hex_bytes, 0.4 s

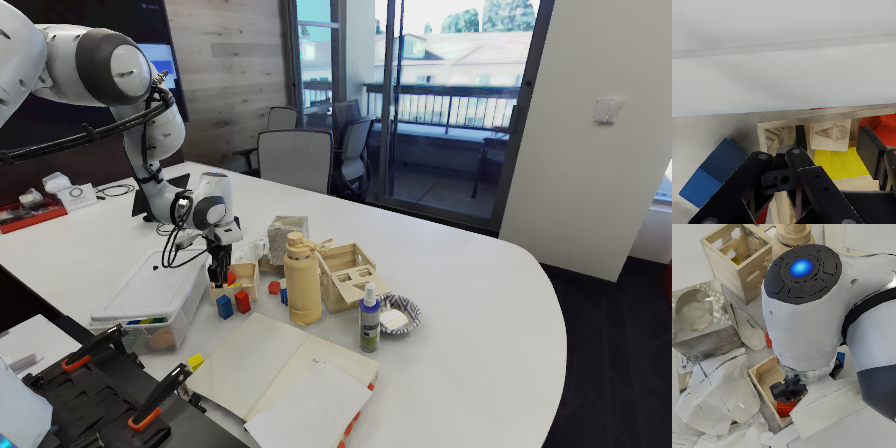R -368 610 825, -12 99 -6, 2 6 100, 44. Camera 658, -1 45 89, 100 2 0

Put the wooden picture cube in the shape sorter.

7FB7F57F78008008007FB
